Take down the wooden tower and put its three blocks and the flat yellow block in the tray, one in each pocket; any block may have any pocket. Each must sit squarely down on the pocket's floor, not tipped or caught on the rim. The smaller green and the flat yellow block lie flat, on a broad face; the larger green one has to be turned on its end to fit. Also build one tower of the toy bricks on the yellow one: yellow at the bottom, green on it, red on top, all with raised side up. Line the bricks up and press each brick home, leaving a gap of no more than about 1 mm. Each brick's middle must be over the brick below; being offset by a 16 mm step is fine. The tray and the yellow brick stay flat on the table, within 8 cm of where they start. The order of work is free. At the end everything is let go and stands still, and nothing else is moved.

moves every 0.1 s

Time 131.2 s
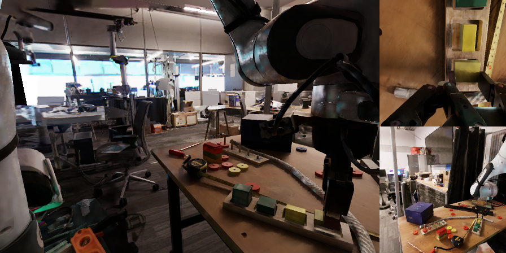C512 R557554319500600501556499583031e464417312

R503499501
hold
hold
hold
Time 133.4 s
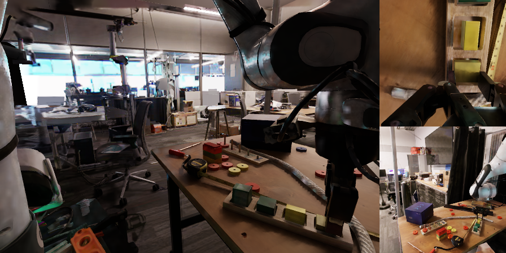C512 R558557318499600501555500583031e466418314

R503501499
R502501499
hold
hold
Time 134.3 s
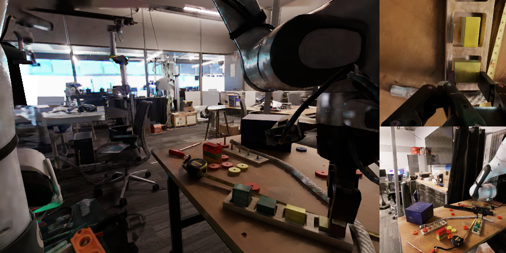C512 R559557318500600500555500583034e467418314

R499500500500500500516
R499500500500500500511
hold
hold
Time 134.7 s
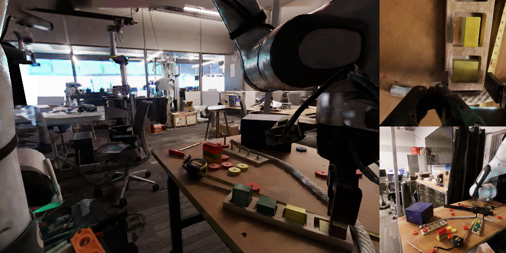C512 R559557318500600500555500583047e466418314

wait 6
R499495500
R499490500
R499478500
R500467500
R498457500
R496452501
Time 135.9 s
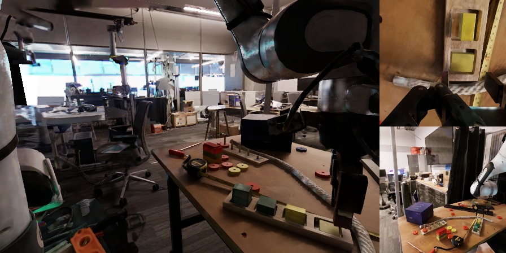C512 R560552318502600500554499584047e464416311

R495450501
R495450500501502503500
R494458499500502503500
R495466498499502502500
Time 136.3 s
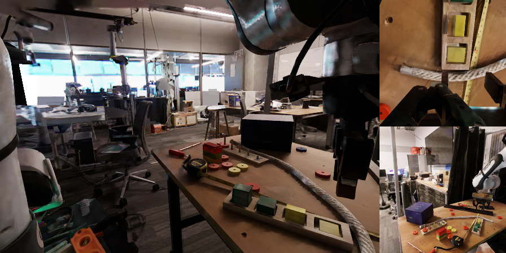C512 R560540318501600501553498584047e458413303

R495478498499502502500
R495487498498502502500
R496493497498502503500
R496495496498502503500
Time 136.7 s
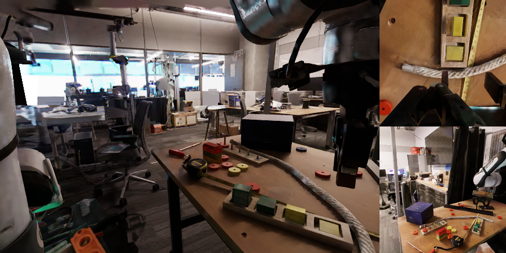C512 R559536319502600502553497585047e456412300

R497495496498502502500
R497495497498502502500
R498495498498502502500
R499495499
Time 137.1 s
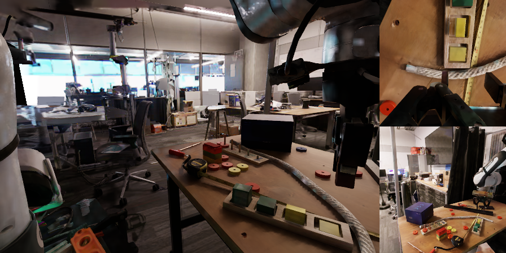C512 R558536318500600501554499584047e455412300

R500496499
R500498499
hold
hold
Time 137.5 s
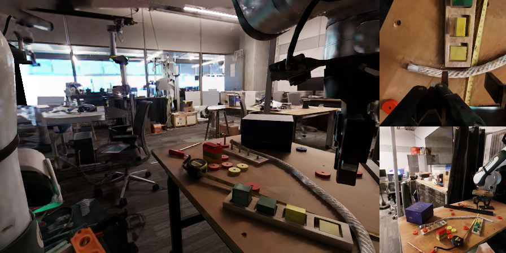C512 R559534317499600500555500583047e455412299

hold
hold
hold
hold
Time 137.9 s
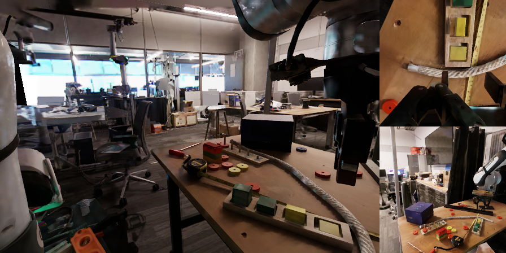C512 R559534318499600500555500583047e455412299

hold
hold
hold
hold
